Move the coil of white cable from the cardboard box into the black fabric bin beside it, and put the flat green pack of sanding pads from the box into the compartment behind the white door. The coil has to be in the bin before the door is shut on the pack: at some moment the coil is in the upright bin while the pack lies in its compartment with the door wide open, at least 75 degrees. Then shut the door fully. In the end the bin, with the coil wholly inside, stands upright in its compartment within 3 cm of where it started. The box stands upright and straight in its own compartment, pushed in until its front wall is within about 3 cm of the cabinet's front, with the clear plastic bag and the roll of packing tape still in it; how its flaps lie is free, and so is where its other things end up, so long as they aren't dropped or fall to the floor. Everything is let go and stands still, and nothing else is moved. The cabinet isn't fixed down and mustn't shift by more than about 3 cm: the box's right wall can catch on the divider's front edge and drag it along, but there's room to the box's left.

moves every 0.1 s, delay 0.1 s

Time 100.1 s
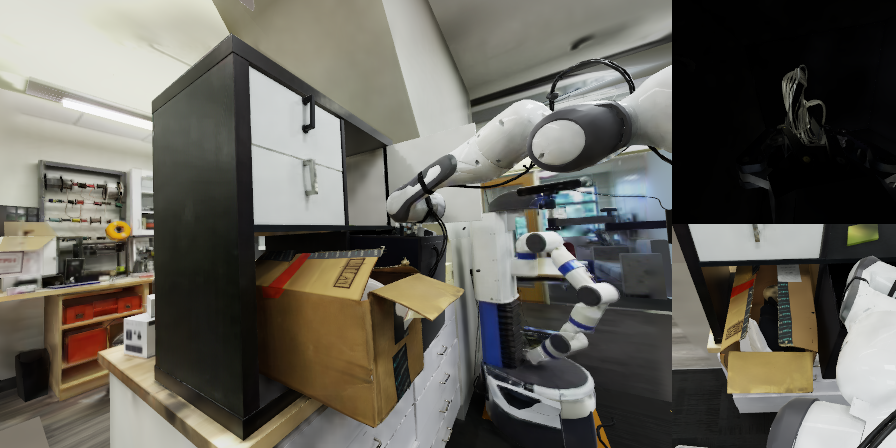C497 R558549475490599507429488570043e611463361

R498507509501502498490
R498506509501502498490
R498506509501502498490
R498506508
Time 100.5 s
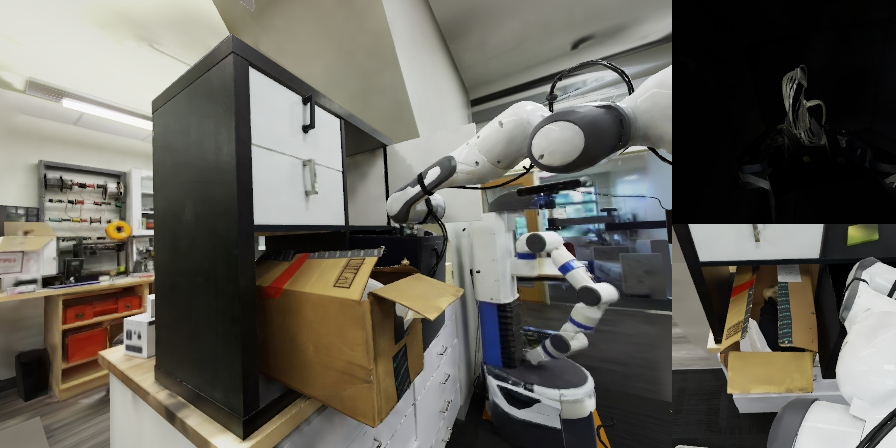C497 R558550475490599507430488570043e611464361

R498504507
R498502505
R499499503
R501497501
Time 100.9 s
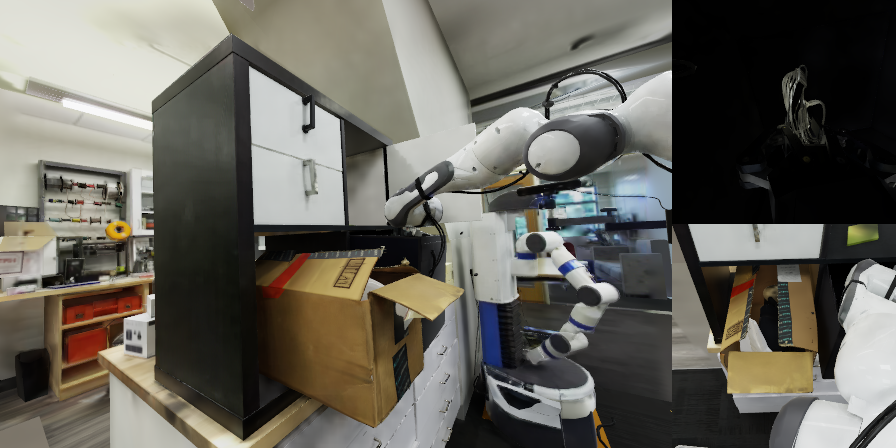C497 R557552477491599508430488571043e610466362

R502497499
R502497497
R502499497
R501499497
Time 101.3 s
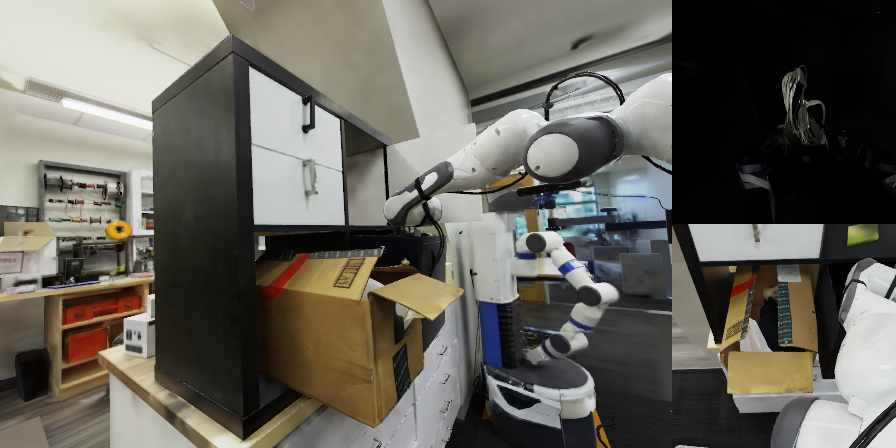C497 R557552478492599508431488571043e610467363

R501499497
R501499498
R501499498
R501499498
R501499498500500500540
R501499498500500500540
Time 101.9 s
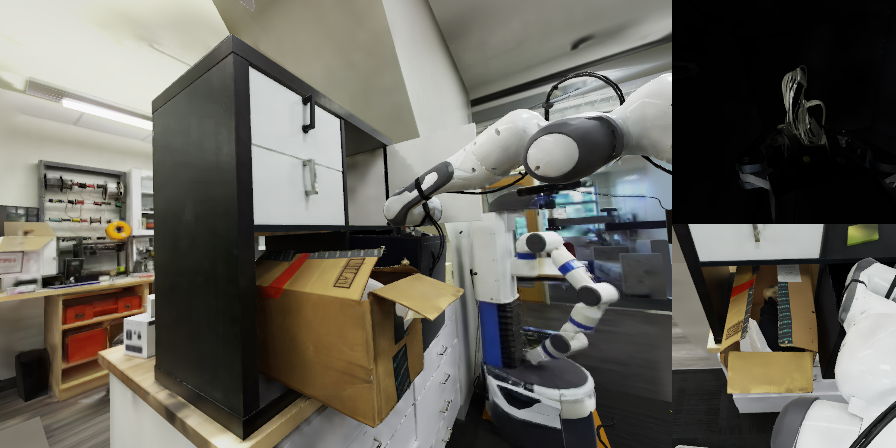C497 R557552477492599508431489571043e610467363

R501499498500500500540
R501499498500500500538
R500500497500500500526
R500500497500500500513
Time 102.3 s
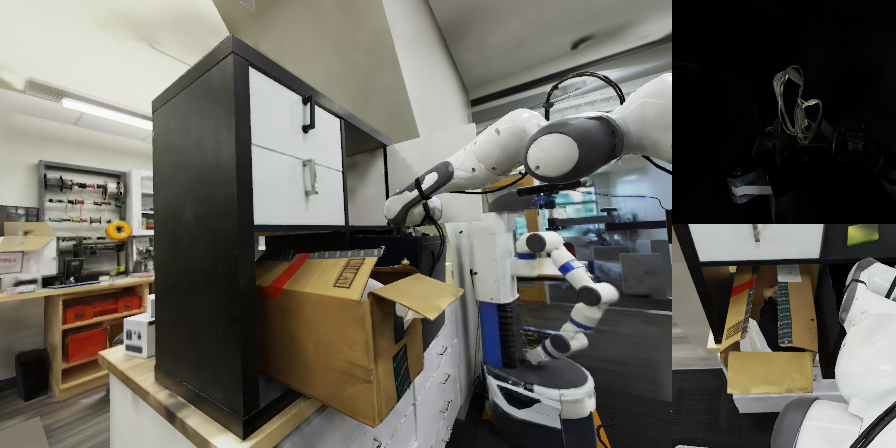C497 R557551478492599508431488571082e610467363

R500501497
R500502497
R500502498
hold
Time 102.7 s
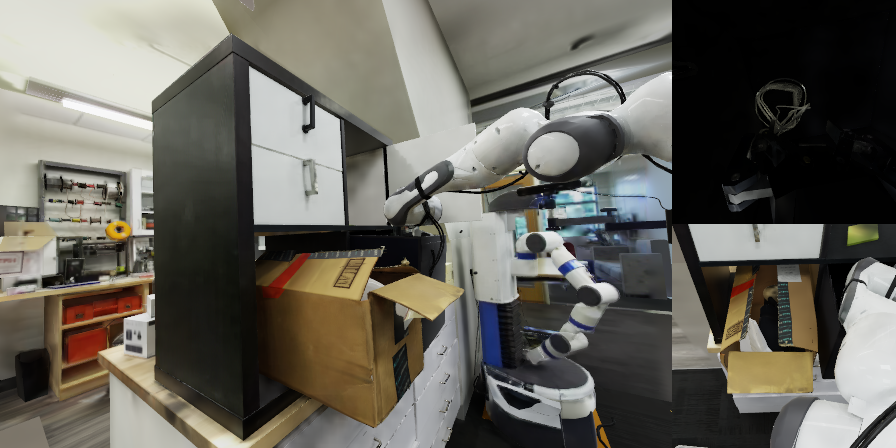C497 R557551477492599508430489571089e610466362

hold
hold
hold
hold
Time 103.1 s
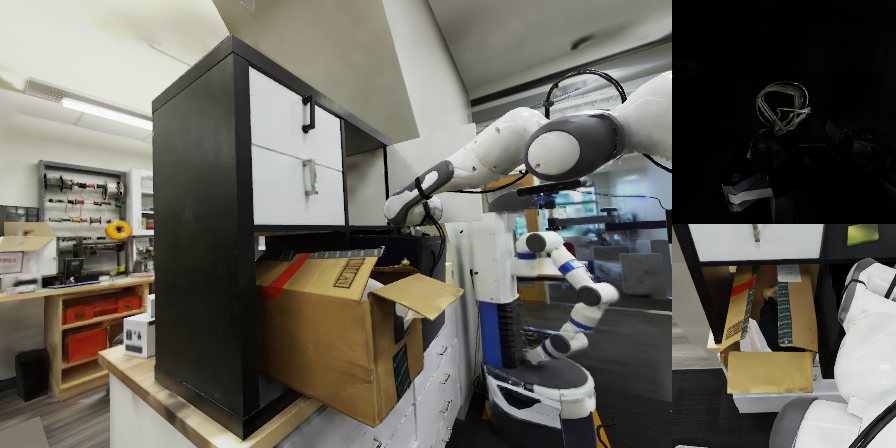C497 R557551477492599508431489571089e610466362

hold
hold
hold
hold
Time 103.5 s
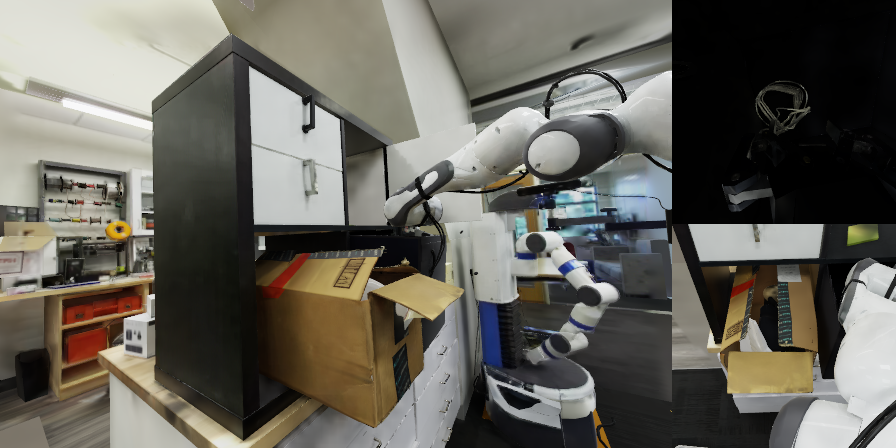C497 R557551477492599508431489571089e610466362

R501481499501500501500
R502462499
R503444498501501502500
R504434495501501502500
R505430493502500502460
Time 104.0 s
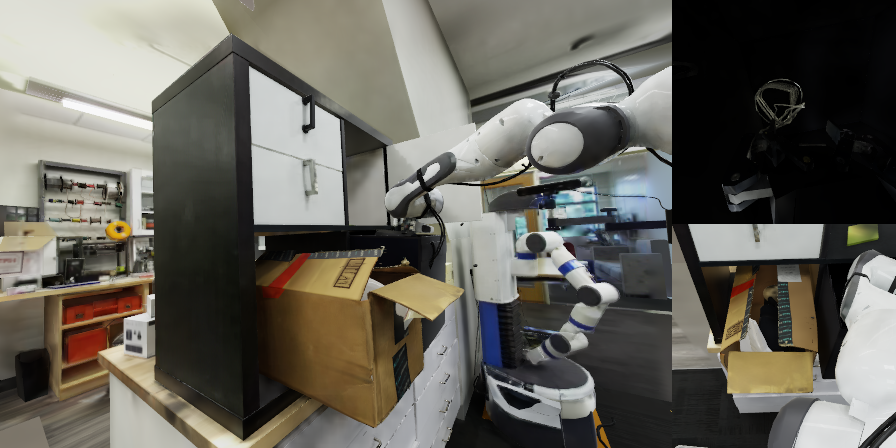C497 R557542478490599511431486571089e611462360

R505430492503498501460
R505430489505494501460
R506430487507491502460
R508430483508487502462
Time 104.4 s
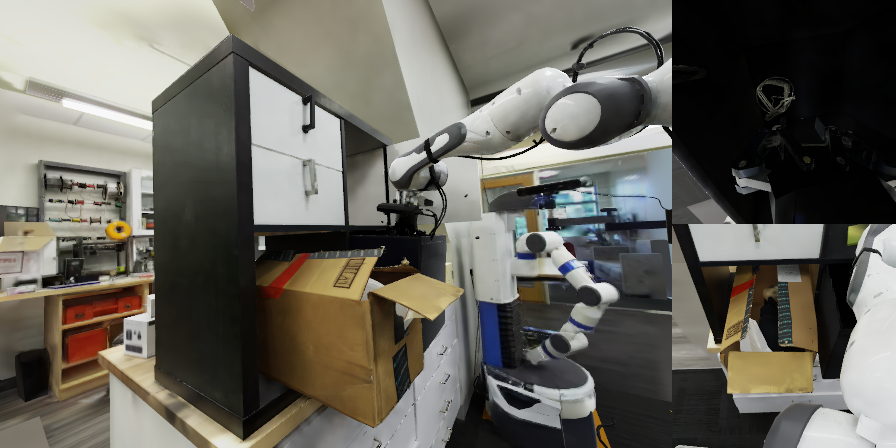C497 R558519477488598516430480569052e615454355

R511429481509484502470
R516439476511481500463
R519449473512478498478
R522468468512476496483
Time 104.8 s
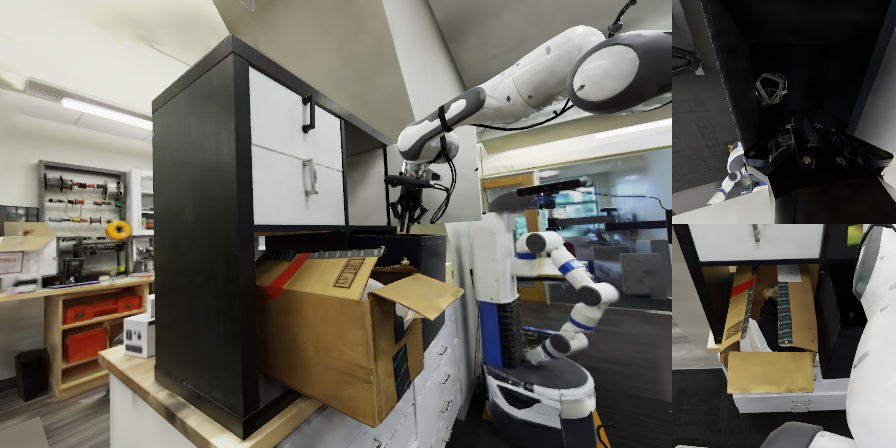C497 R562498473483596525421472555011e621444347

R524481464511475495500
R526492462510474494500
R528497460510474494500
R528498460510474493500
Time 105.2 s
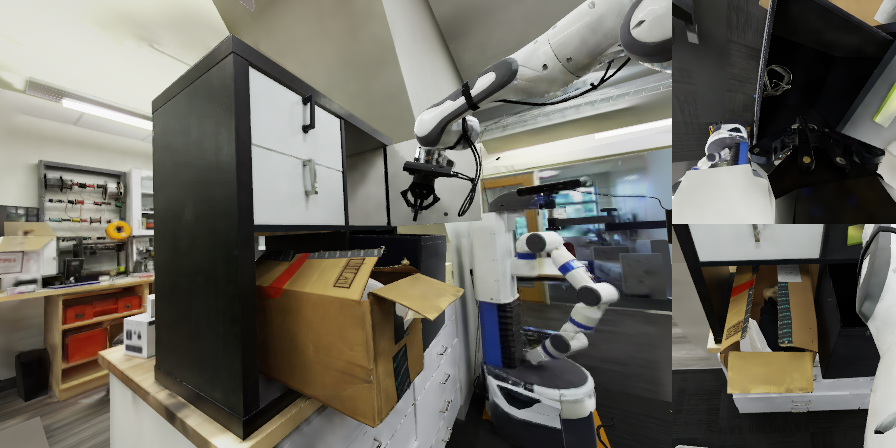C497 R568491466482593531411471535001e629435336

R527497460510475493500
R526496460510475493500
R525495461511474494500
R523500465511474493500
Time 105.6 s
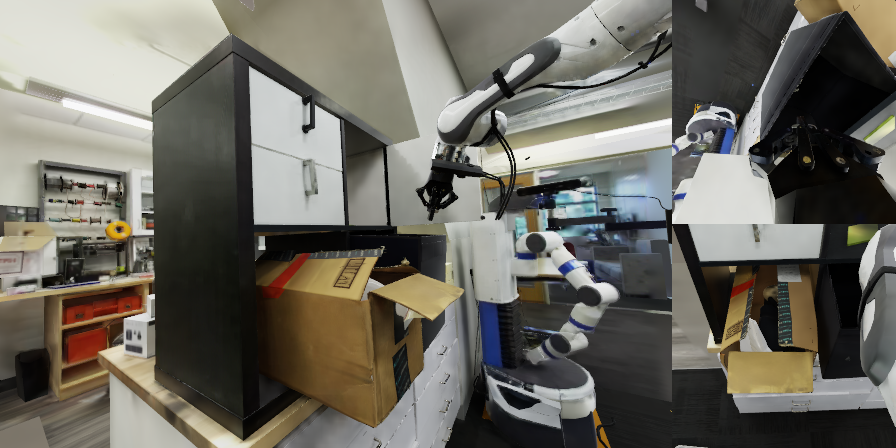C497 R578491455481591536403477506001e641428323

R522505468511474493500
R517517475510475492500
R513527482509475492500
R509536491509477491500
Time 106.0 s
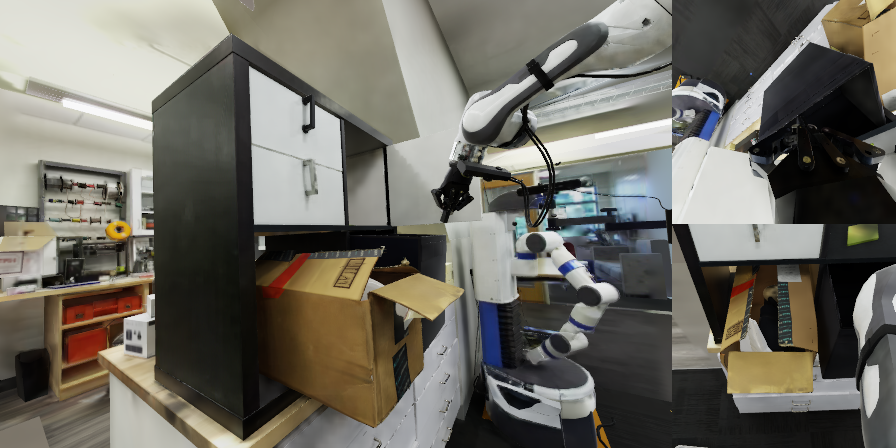C497 R584495446478589539403485479001e650426314

R506541497508478491500
R503530501506484493500
R496524507506484493500
R490520515507484493500
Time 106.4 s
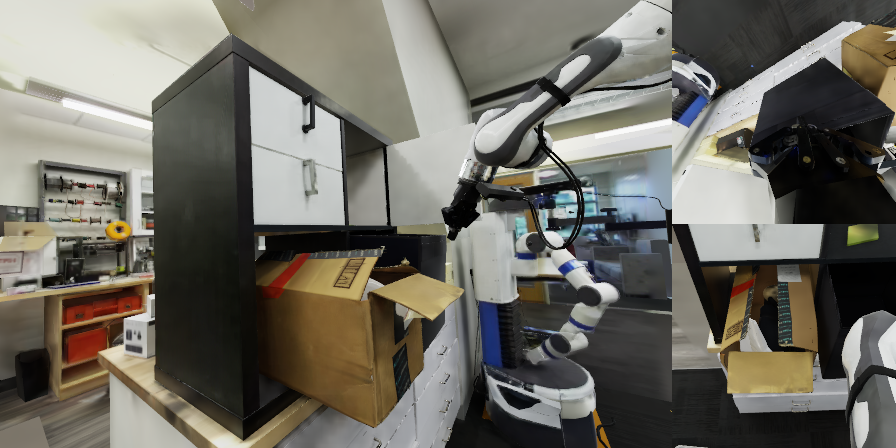C497 R586508443477588540409495459001e652426313

R482514524507484493500
R475511531507486494500
R469503537506489496500
R465495542505491497500
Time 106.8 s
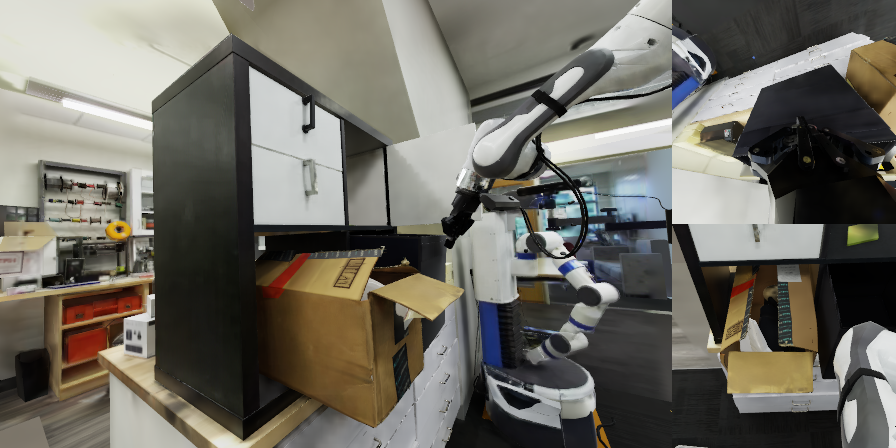C497 R583513444476587542417503445001e649426316

R463488545504493498500
R462485547504494498500
R459487548504495499500
R455490548504496500500
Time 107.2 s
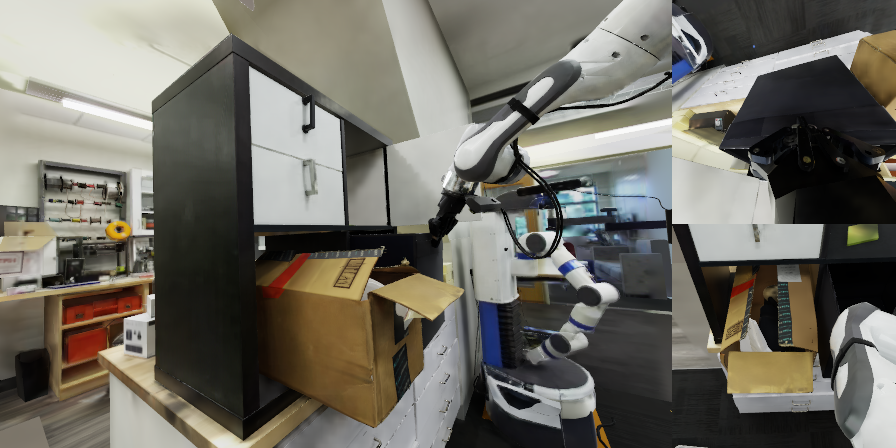C497 R575511451474586544421508439001e642427321

R457494544503497501500
R453496545503497502500
R451497546504498502500
R454497545504498502500
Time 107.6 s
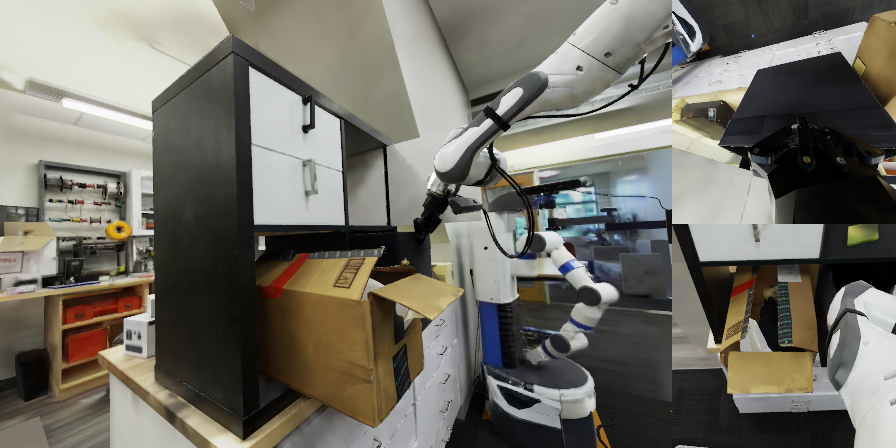C497 R565510459472584546423509437001e634430327

R456497544504498502500
R461497542504498503500
R465497539504499503500
R470497535503499503500
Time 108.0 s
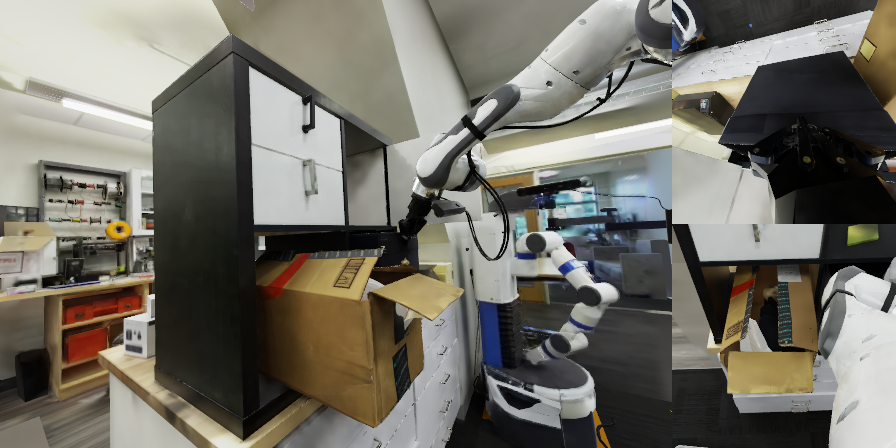C497 R556510465471583548424510436001e627434333

R475497531503499502500
R478497529502499502500
R479498527502499502500
R480498525502499503500
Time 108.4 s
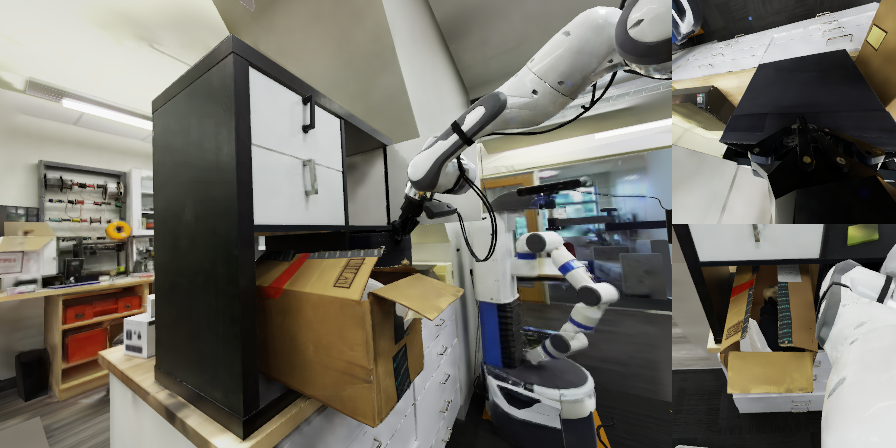C497 R552510469470582549424511436001e624436336

R480498524502499503500
R480498524502499503500
R481498524502500502500
R483498522
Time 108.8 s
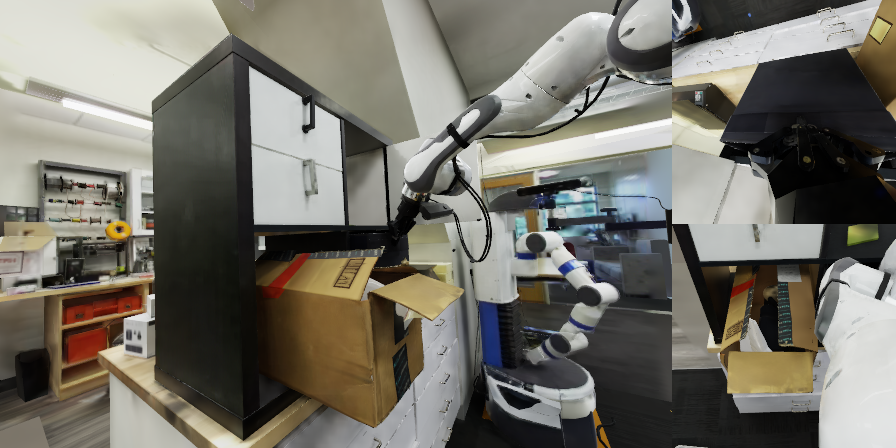C497 R549510471470581550424511436001e622438337

R485499521
R486499519
R487499518
R488499517
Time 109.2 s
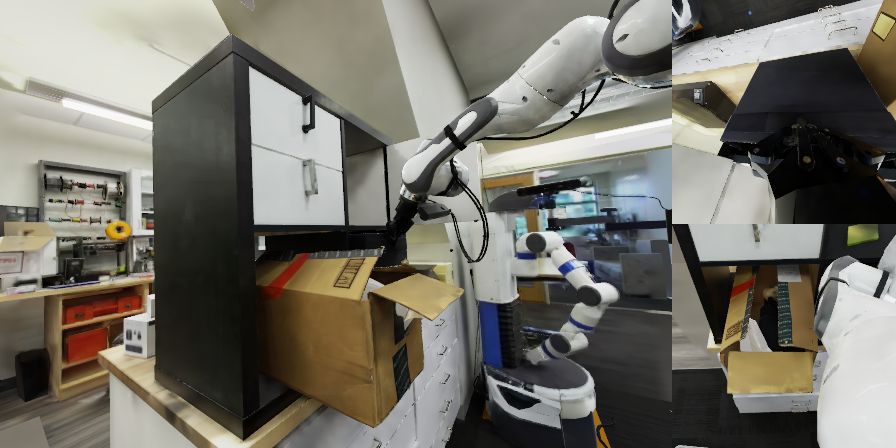C497 R548510472470581550425512435001e621438338

R488499517
R489498516
R490495514
R492492511
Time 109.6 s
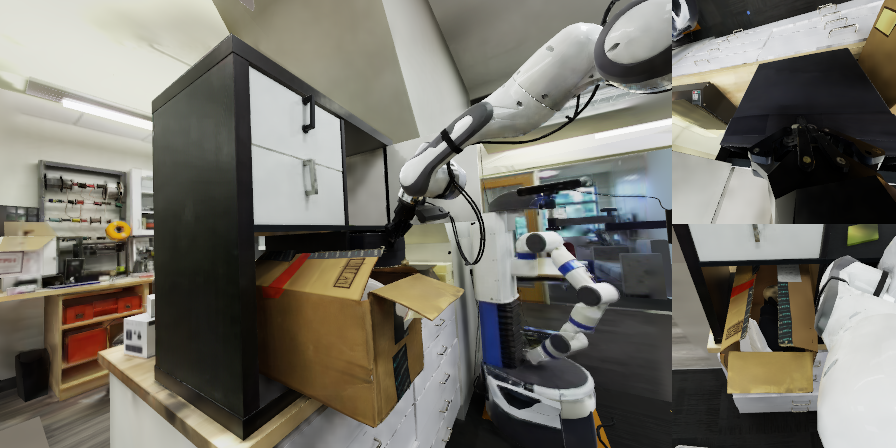C497 R547512474469581550424511436001e620440340

R494489506
R497490502
R500492498
R501495497
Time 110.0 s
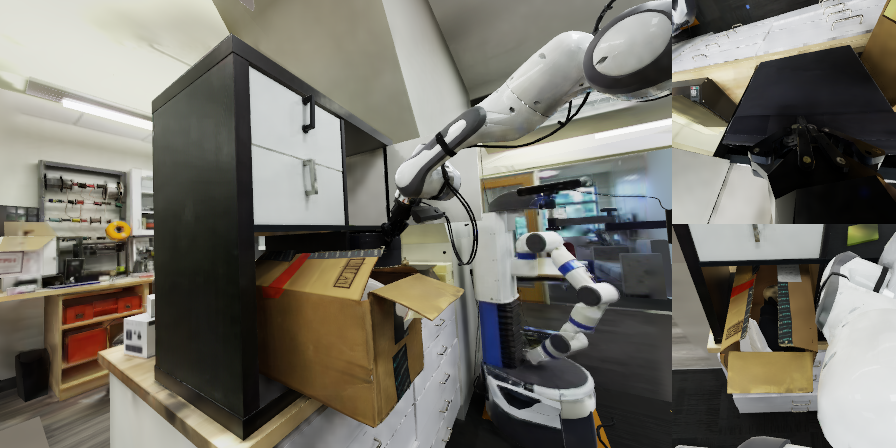C497 R545510477469580551424511436001e618442342

R502497496
R502499496
R502499496
R502499496
R502499496
R502499496
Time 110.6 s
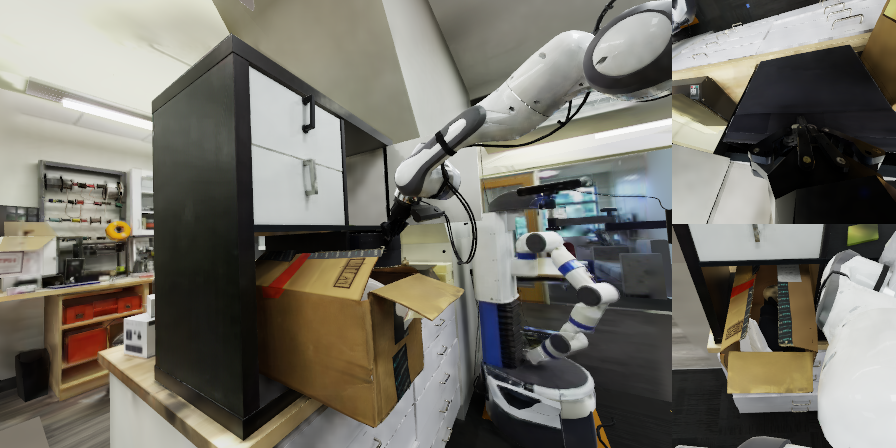C497 R545510478468580551424511436001e618442342

R502499496
R502500496
R503501496
R503503497
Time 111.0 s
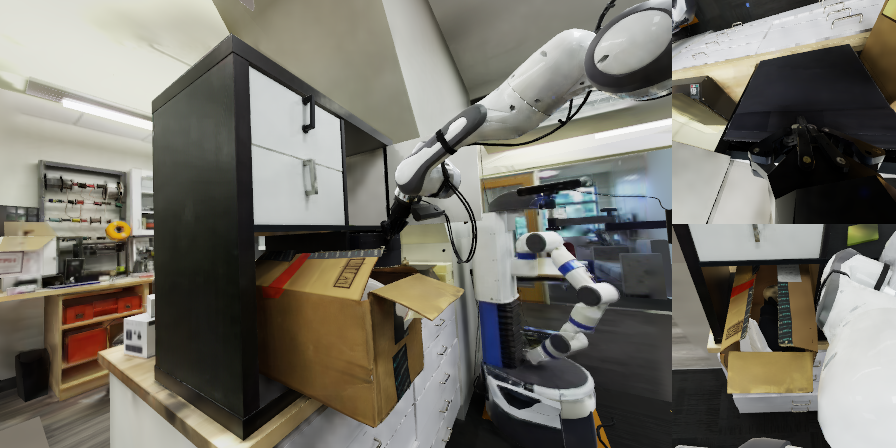C497 R545509477468580551424511436001e619442342

R503503497
R502503497
R501501498
hold
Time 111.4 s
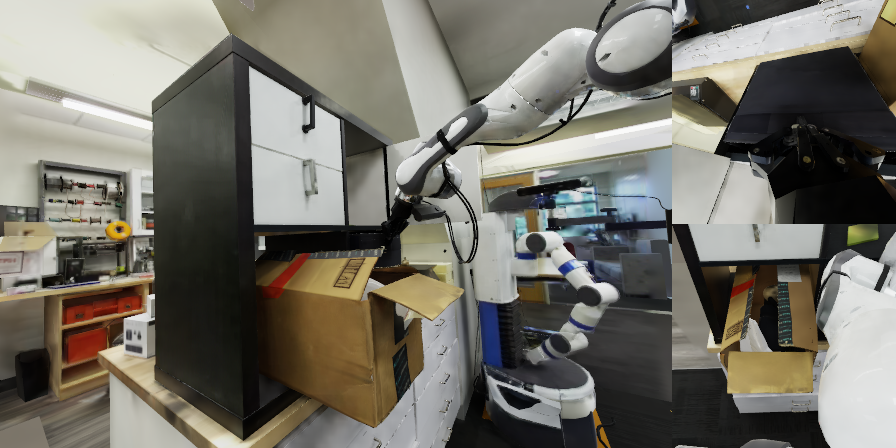C497 R545510477468580551424511436001e619441342

hold
hold
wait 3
R510491489502494498500
R520481477504489496500
